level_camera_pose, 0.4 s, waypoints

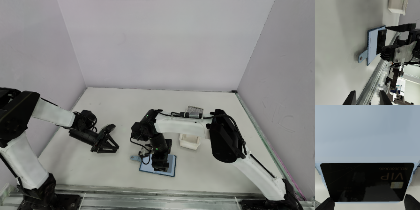R 49 632 364, 29 96 -6, 18 1 98, 84. L -181 599 401, 87 47 -16, 46 -88 -8, 29. Camera 664, 1 65 76, 100 -2 0
R512658341529596494518501598084 L455650350587547484546412492029

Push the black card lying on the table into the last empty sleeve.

R511658341526596495518500598077 L455650350587547484546412492030
